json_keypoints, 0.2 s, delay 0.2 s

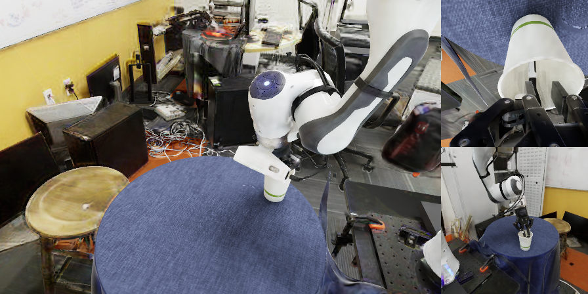R 416 -192 109, -20 -42 -89, 90 -43 0, 27. Camera 475 479 631, 14 -80 -58, -98 -20 4
{"arm": {"points": [439.1, -141.5, 215.0, 394.5, -182.0, 108.6, 436.7, -201.9, 108.7]}}

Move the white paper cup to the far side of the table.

{"arm": {"points": [436.0, -141.0, 217.9, 392.1, -180.7, 111.0, 433.6, -199.9, 110.9]}}
